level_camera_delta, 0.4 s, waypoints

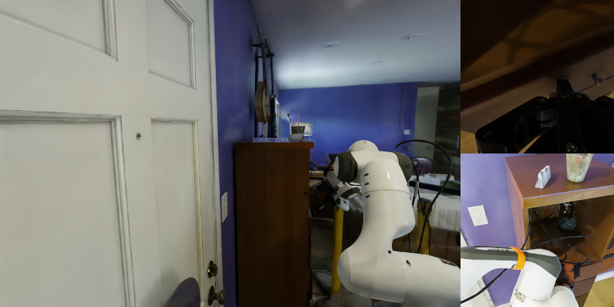R 456 515 1262, -58 69 45, 63 2 78, 0. Camera 100, 0 13 99, 100 3 0

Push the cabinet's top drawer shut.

R496498504503500501501
